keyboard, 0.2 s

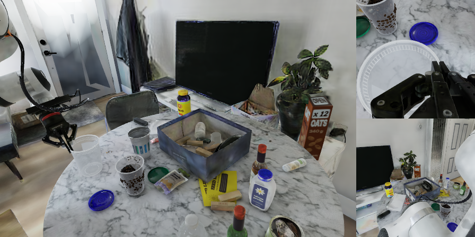R -437 440 626, 54 65 -54, -76 10 -64, 5. Camera 579, -3 47 88, 100 7 0

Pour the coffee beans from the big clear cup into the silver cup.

> f1 x5
